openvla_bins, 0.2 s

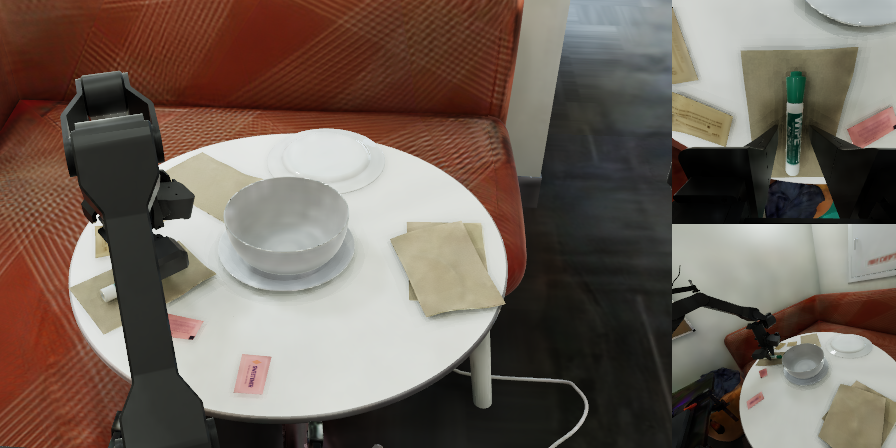R -257 67 1167, 3 78 62, 60 48 -64, 35. Camera 790, 0 -79 -62

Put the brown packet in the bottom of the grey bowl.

128 125 126 129 128 128 104
